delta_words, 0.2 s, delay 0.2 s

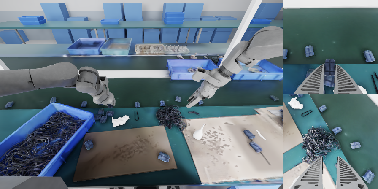R 281 484 468, -31 94 15, 44 0 90, 44. L -201 539 509, -1 89 46, 100 0 1, 32. Base. Camera 596, 0 67 75, 100 0 0

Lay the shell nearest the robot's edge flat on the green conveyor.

R right 0 open 2 L right 3 down 8 away 51 tipaway 0 close 5 B500500500
